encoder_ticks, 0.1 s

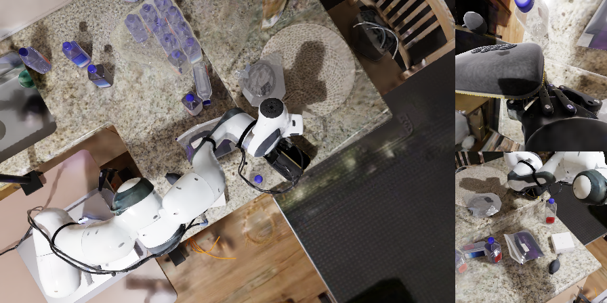R joints -20 56 27 -70 -43 121 7, 767 -79 150, 7 -25 -97, -21 94 -26, 8. Camera 506 -128 1570, 6 9 -99, 84 -55 0
1818,2685,2360,1247,1553,3426,2130,8

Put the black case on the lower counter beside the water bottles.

1789,2639,2387,1229,1591,3392,2091,0
